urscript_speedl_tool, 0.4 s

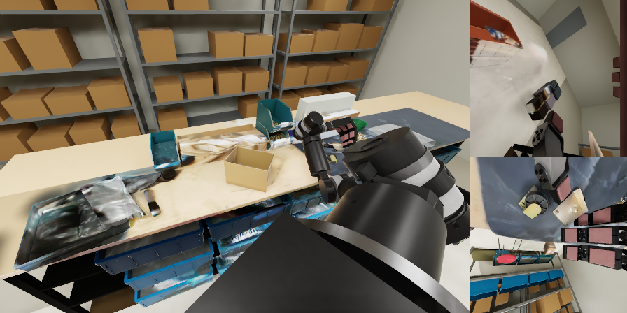R 560 590 854, 29 82 50, 94 -16 -28, 33, tips -25 92 159, -20 146 173, -39 142 127, -37 162 102. L -593 594 -138, -65 34 68, 76 32 57, 122, tips -34 -91 164, 70 -223 214, 65 -250 189, 62 -267 155. Base. Head -44 38. Camera 655, 0 61 79, 100 -1 0

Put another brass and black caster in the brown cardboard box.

speedl(in_tool([-0.003, -0.117, -0.183, 0.33, 0.21, 0.15]), a=5) # right
rq_move(184) # right
set_thumb([0.000, 0.000, 0.000]) # right
set_index([0.000, 0.000, 0.000]) # right
set_middle([0.000, 0.000, 0.000]) # right
set_ring([0.000, 0.000, 0.000]) # right
speedl(in_tool([0.000, 0.000, 0.000, 0.00, 0.00, 0.00]), a=5) # left
rq_move(0) # left
set_thumb([0.000, 0.000, 0.000]) # left
set_index([0.000, 0.000, 0.000]) # left
set_middle([0.000, 0.000, 0.000]) # left
set_ring([0.000, 0.000, 0.000]) # left
set_base([0.000, 0.000, 0.000])
set_head([0.00, 0.00])
